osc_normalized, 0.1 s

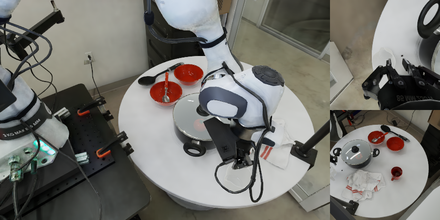R 476 -354 102, -5 -7 -100, 38 92 -8, 40. Camera 141 -474 690, 36 56 -75, 82 -56 -3

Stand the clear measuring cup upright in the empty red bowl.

[-0.001, -0.003, -0.026, -0.004, 0.002, 0.001, 0.11]
